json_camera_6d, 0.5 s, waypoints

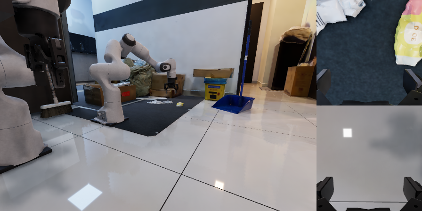R -271 -53 350, 1 97 24, -87 -11 48, 85. L 131 -126 1432, 2 97 26, 94 7 -34, 85. Camera 347, 0 -97 -24
{"right": {"position": [-0.271, -0.053, 0.350], "rotation": [-0.495, 0.208, -0.844, -0.869, -0.112, 0.482], "gripper": 0.085}, "left": {"position": [0.131, -0.126, 1.432], "rotation": [0.344, -0.246, 0.906, 0.939, 0.074, -0.336], "gripper": 0.085}}

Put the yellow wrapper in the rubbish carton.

{"right": {"position": [-0.271, -0.053, 0.350], "rotation": [-0.495, 0.208, -0.844, -0.869, -0.112, 0.482], "gripper": 0.085}, "left": {"position": [0.215, -0.075, 1.442], "rotation": [0.405, -0.215, 0.889, 0.914, 0.095, -0.393], "gripper": 0.085}}
